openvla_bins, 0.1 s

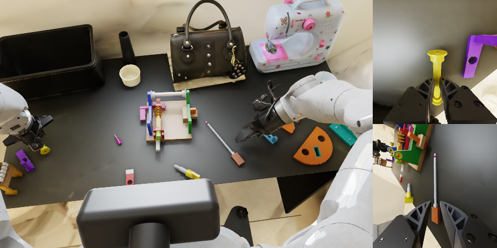R 176 55 915, -69 51 51, 60 2 80, 20. L -496 49 942, -16 32 93, -79 53 -32, 14. Camera 856, 0 -51 -86

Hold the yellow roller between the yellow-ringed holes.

128 128 128 128 128 128 58 128 126 124 128 128 128 0
